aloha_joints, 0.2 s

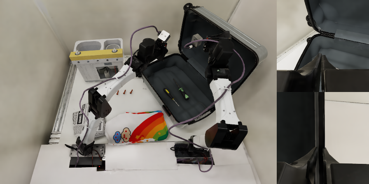R joints -6 79 82 1 9 -95, 438 -411 478, 96 -26 7, -5 10 99, 10. L joints -44 130 135 -14 0 -1, 474 -155 349, 72 -69 -13, -69 -72 1, 0. Camera -174 -17 949, 53 2 -85, 1 -100 -2
[-0.773, 2.266, 2.364, -0.238, -0.005, -0.012, 0.00, -0.106, 1.382, 1.430, 0.017, 0.159, -1.663, 0.12]

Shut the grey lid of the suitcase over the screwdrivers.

[-0.773, 2.259, 2.356, -0.229, -0.008, -0.014, 0.00, -0.001, 1.277, 1.240, 0.172, 0.238, -1.776, 0.04]
